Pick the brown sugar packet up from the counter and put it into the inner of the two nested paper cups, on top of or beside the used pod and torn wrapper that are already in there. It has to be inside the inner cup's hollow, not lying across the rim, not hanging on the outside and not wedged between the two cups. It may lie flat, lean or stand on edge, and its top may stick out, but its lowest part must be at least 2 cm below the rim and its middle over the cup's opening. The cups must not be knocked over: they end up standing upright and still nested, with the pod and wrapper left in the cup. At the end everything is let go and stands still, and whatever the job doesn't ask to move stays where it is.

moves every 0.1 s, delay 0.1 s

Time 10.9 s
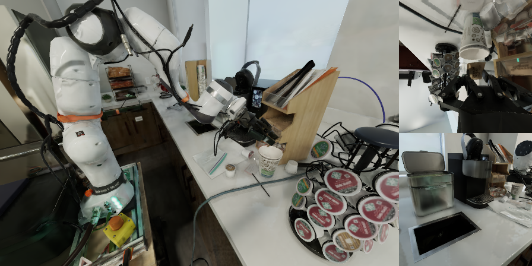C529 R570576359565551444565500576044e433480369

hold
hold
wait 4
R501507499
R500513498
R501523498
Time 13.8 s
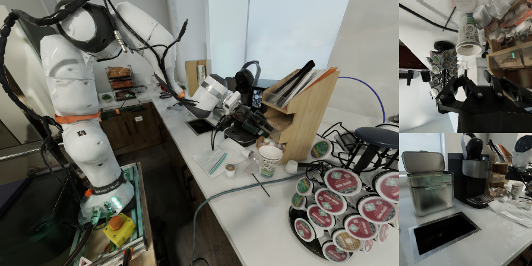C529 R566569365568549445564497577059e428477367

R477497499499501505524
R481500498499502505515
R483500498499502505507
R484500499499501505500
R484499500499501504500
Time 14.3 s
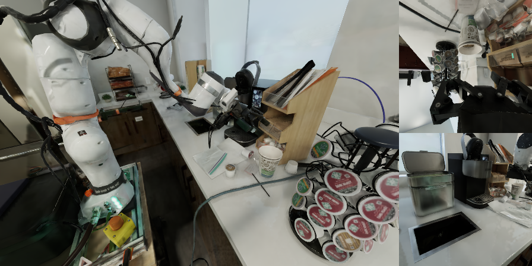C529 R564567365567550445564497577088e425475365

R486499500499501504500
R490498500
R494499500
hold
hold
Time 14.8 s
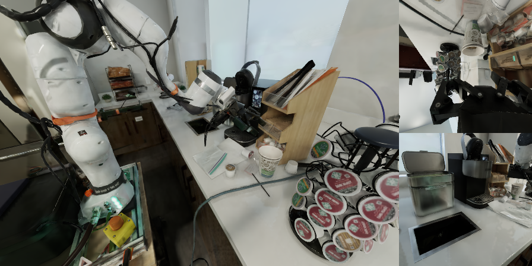C529 R560567366565552444565501576088e423474363

R502501500
R503501500
R503500500
R503500500
R503500500
R503500500
R503500500
R503500500
R503500500
R503500500
R503500500
R503500500
R502501500
R502501500
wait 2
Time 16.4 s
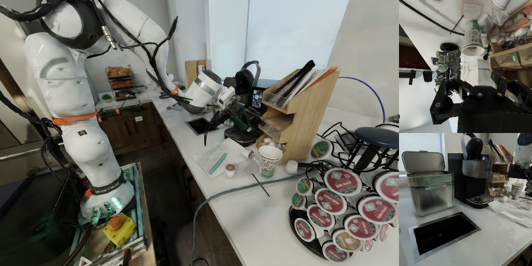C529 R560567366565552444565501576088e423474363

hold
hold
hold
hold
hold
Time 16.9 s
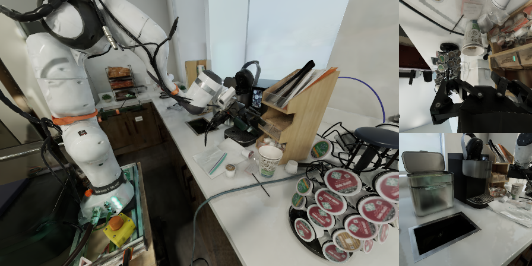C529 R560567366565552444565501576088e423474363

done
